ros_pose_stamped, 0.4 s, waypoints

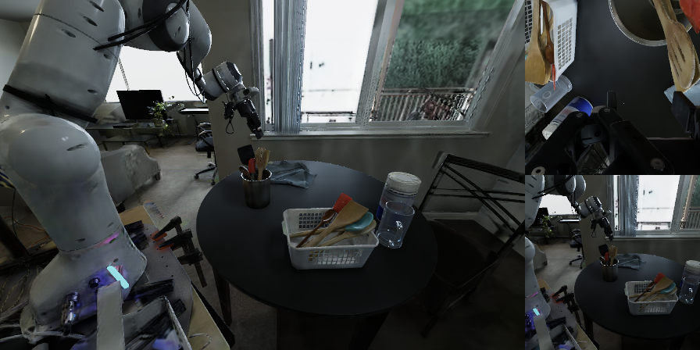R 649 167 327, 8 -56 -83, 42 77 -48, 56. Camera 68 -495 577, 59 66 -46, 74 -68 -3
pose: {position: {x: 0.6492, y: 0.1670, z: 0.3272}, orientation: {x: 0.196, y: 0.936, z: -0.276, w: 0.101}}
gripper: {position: 0.0563}

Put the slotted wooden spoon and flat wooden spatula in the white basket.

pose: {position: {x: 0.6864, y: 0.1868, z: 0.3021}, orientation: {x: 0.233, y: 0.916, z: -0.307, w: 0.113}}
gripper: {position: 0.0566}
